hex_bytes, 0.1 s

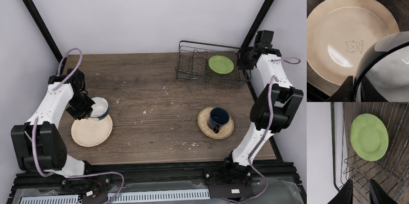R 427 656 674, -2 73 68, 1 68 -73, 17. L -287 733 394, 2 100 2, 65 -3 76, 7. Camera 860, 1 84 54, 100 -1 0

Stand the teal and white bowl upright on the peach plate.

800800800800800800CAB80874E8067FE7FE7F7FFF
